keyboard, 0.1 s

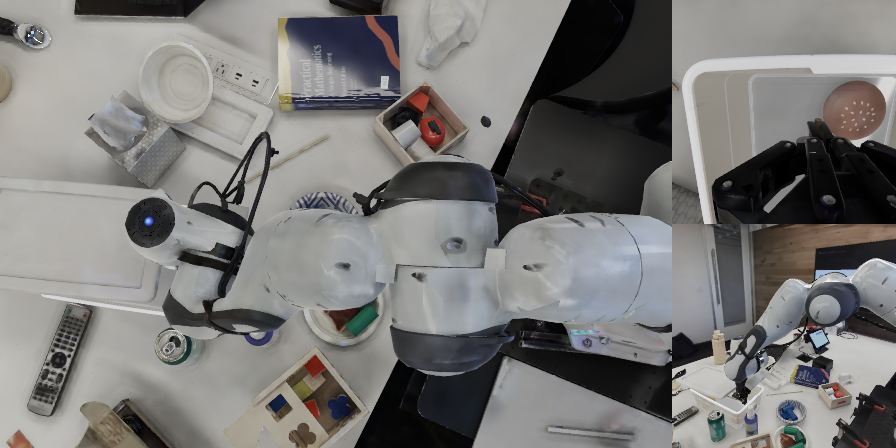R -250 1203 181, 0 100 1, -15 1 -99, 5. Camera 1264, 0 98 20, 100 0 0

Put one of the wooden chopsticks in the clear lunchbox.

> f4 x5
